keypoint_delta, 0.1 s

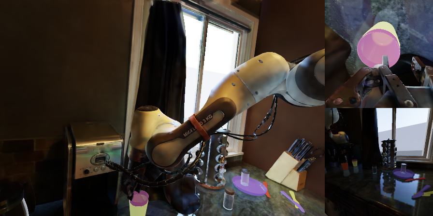R -77 385 569, -10 97 20, -50 13 -86, 41. Camera 523, 1 9 100, 100 -8 0

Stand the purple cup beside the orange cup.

R500512499498501496502500504
